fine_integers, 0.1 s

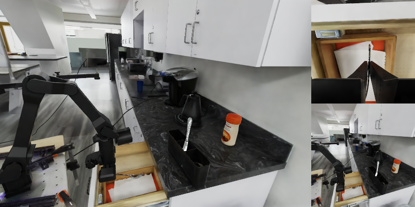R 293 -31 -32, 1 0 -100, 31 95 0, 2. Camera 171 -561 507, 51 78 -36, 84 -54 4
29339,-3060,-3187,4986,30901,26,164

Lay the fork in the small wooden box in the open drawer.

29430,-3301,-4910,4775,30867,50,0
